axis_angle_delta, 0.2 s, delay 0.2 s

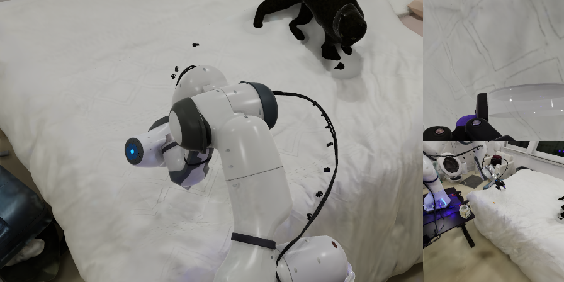R 689 -151 116, 36 -72 -59, -9 60 -80, 67. Camera -607 420 1454, 67 -31 -68, -42 -91 0

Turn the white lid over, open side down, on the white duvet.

position: -1.1 -1.4 0.7; rotation: -0.50 0.75 0.43 19.7; gripper: 2.7
